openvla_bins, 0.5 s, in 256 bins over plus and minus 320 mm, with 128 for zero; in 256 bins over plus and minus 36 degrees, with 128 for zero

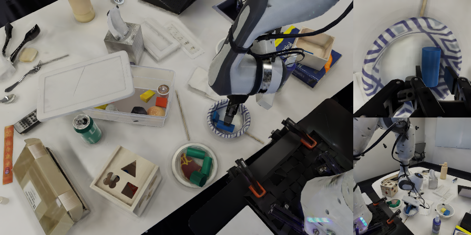R 181 6 867, -6 66 75, -38 68 -63, 37. Camera 830, 0 -46 -89

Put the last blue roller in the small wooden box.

127 133 134 128 128 128 106
